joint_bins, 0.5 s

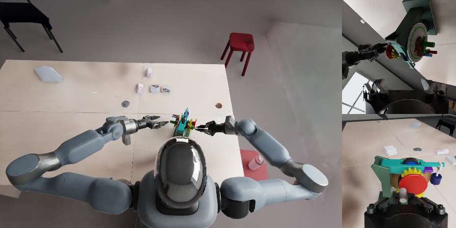R joints -18 17 -29 105 51 -10 -43, 440 -137 165, 24 81 -54, 96 -28 0, 15. L joints -56 -10 99 -127 70 -15 -5, 429 68 290, 46 -78 -42, 64 62 -45, 80. Camera -116 27 1247, 52 0 -85, 2 -100 1

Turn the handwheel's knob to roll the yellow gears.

128 132 128 123 126 129 126 0 128 128 128 128 128 128 128 197
